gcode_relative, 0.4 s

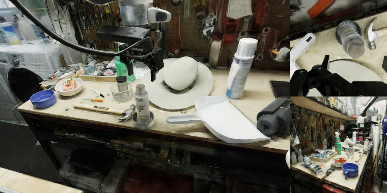R 402 -456 202, -1 0 -100, 31 95 0, 88. Camera -53 -614 453, 79 26 -56, 27 -96 -6

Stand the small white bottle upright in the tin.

G91 G1 X-0.4 Y0.4 Z7.8 A-0.2 B0.2 C-0.1 S88.0
